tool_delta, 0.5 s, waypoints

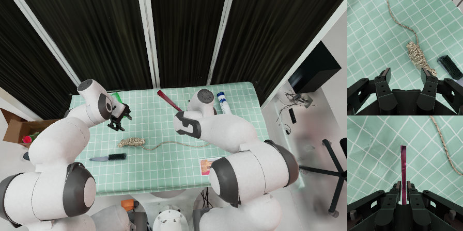R 87 1067 482, -13 98 15, -71 1 -70, 11. L -247 1013 424, 30 95 -10, -47 6 -88, 57. Camera 1179, 0 91 42, 100 0 0

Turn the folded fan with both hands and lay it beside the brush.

R526635484499499501489 L526372552487476532500
